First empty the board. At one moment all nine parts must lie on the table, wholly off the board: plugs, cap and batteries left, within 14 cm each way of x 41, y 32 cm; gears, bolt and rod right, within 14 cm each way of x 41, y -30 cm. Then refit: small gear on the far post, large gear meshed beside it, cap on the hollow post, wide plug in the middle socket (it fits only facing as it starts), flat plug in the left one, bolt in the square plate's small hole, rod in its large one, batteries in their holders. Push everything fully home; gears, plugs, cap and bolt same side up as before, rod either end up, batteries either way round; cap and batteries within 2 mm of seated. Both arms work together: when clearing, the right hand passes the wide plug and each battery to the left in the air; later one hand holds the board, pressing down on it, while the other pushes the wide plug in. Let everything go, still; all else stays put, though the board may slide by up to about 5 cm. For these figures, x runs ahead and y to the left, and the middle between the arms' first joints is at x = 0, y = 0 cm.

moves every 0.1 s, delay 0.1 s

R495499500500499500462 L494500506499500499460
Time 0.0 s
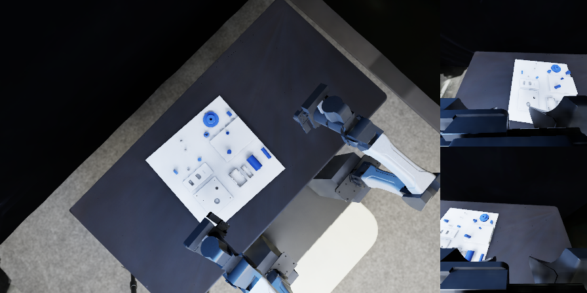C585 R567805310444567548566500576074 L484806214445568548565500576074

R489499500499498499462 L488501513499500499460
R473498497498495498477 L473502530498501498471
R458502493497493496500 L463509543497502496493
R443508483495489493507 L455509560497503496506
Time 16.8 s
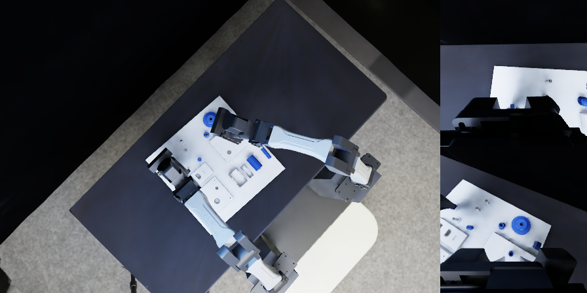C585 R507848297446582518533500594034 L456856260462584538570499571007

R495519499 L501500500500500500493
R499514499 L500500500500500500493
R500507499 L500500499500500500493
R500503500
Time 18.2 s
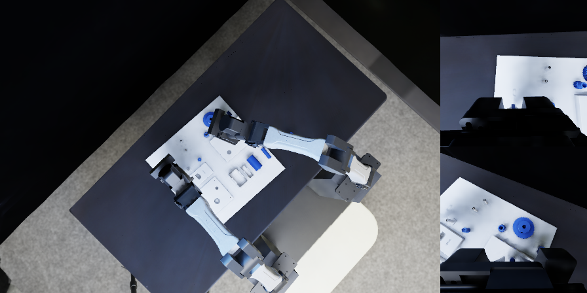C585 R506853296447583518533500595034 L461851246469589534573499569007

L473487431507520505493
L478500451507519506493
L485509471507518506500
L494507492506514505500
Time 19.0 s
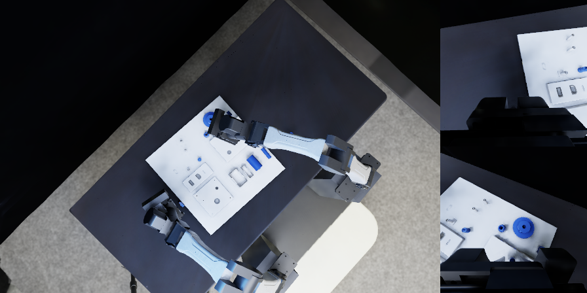C585 R506853296447583518533500595034 L453858224475586544583496555000

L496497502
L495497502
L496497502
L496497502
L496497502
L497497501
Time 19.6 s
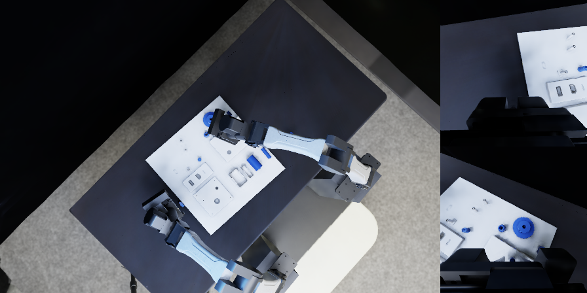C585 R506853296447583518533500595034 L453858224474586544583497555000

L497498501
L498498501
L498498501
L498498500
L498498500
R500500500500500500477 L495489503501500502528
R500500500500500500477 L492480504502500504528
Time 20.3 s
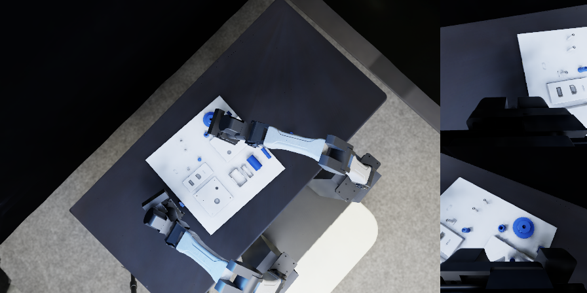C585 R506853296447583518533500595021 L452858224474586544583497555007

R500500500500500500490 L493475504502500503521
L495471502502500503500
R500500500500500500496 L512480493502500501500
R500500500500500500495 L528489485502499499500
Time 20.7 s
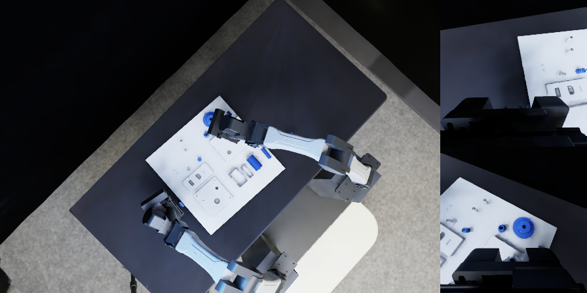C585 R506853296447583518533500594010 L452856224474586544583497555028

L534494484507499502500
L531497489512498505500
R498495501 L526498495516498507500
R496490501501500502504 L523498497519497508500
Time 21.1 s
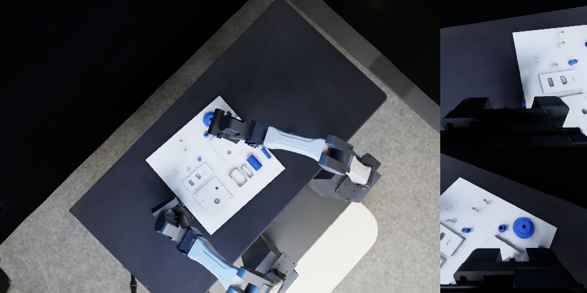C585 R506853296447583518533501594009 L461857221467579551583498556028

R496486502 L521498498520497508500
R496482502 L522500497520497507500
R492469503501500504500 L522502498520497506500
R489459504502500506500 L522503498519498506500
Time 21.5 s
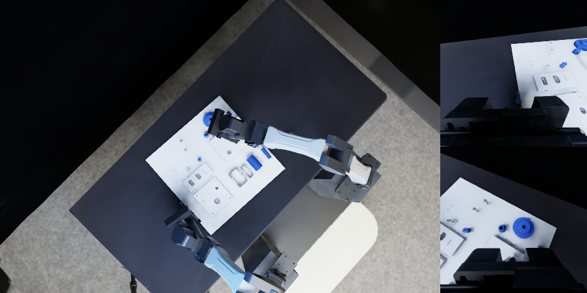C585 R506851296448583518533501594009 L464858222453560565581500558028

R495459503502500505500 L510483505522499511500
R503462501501500503500 L499463514526500517500
R529472496500500499500 L499469513519501510500
R548474494499500498500 L507492505509502499500
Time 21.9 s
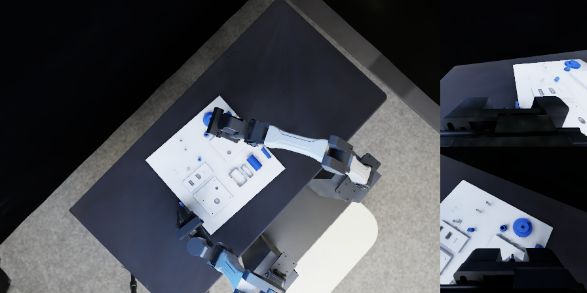C585 R508847295451585517533501594009 L460847225441528576579504561028

R565473499500500501500 L512509499502502493500
R571476509501501504500 L510508499501502495500
R573481518502501505500 L508507498500501496500
R573485519502500505500 L508507498500501496500
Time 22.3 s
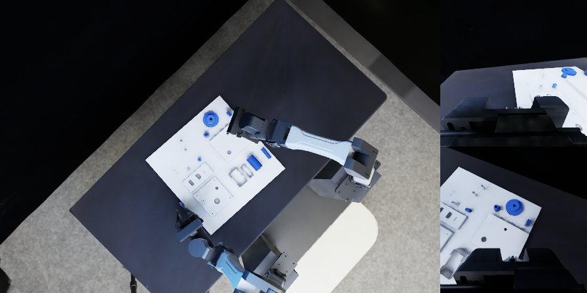C585 R531843298453586519537500593009 L462848225442528576580501561028

R567497516501498505500 L506505498500501497500
R560509513501497504500 L504503499
R540520508501495503500 L502501499
R523525504501495503500
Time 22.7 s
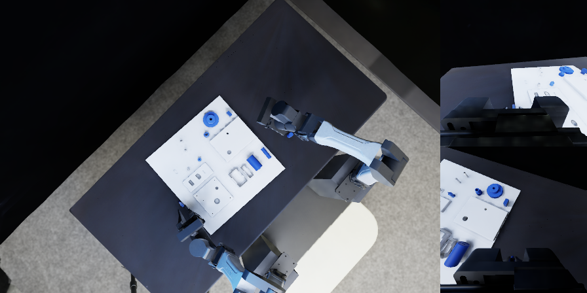C585 R552847305452585522541499591009 L464849225443530577580499560028

R509520499500495503500
R505517496499495502500
R503510495499496502500
R503508495498497501500
